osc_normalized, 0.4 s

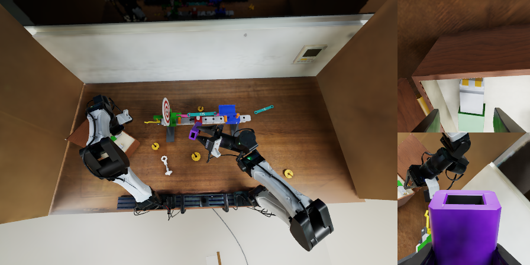R 261 21 315, 36 93 3, 65 -27 71, 38. L 365 467 102, -1 26 -97, -71 -69 -18, 37. Camera 40 22 909, 35 0 -94, -3 -100 -1

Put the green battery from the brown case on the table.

[0.000, 0.000, 0.000, 0.000, 0.000, 0.000, 0.45, -0.003, 0.002, -0.005, -0.005, 0.002, -0.002, 0.22]
